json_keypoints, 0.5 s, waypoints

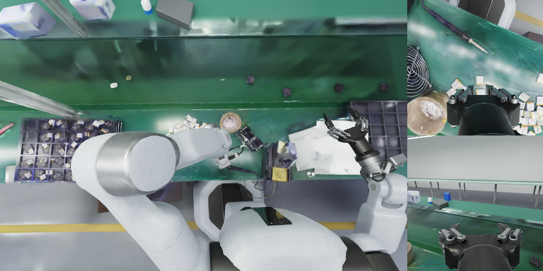R 420 -318 251, 93 27 -25, 28 -96 0, 90. L 322 130 35, 0 0 -100, -37 93 0, 29. Camera 280 170 931, 11 -1 -99, -6 -100 0
{"right": {"points": [308.1, -349.8, 281.7, 404.3, -264.9, 251.1, 434.9, -370.3, 251.6]}, "left": {"points": [322.0, 130.3, 155.4, 313.2, 152.9, 35.4, 331.0, 107.6, 35.4]}}

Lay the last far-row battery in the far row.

{"left": {"points": [315.7, 128.9, 130.4, 306.8, 151.7, 10.3, 324.8, 106.0, 10.4]}}
